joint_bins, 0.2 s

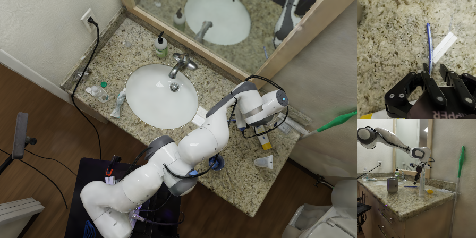R joints -46 57 -6 -56 12 96 22, 488 -510 44, -8 30 -95, 97 24 -1, 34. Camera 211 -250 1241, 19 3 -98, 14 -99 0

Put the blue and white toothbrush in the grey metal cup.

128 131 128 129 128 128 128 97
